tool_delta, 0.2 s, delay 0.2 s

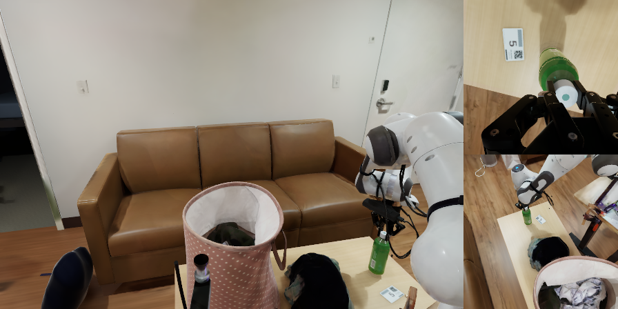R 655 740 899, 1 100 -3, -45 4 89, 30. Camera 953, 0 37 93, 100 0 0

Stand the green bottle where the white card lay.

R496475491496500499470
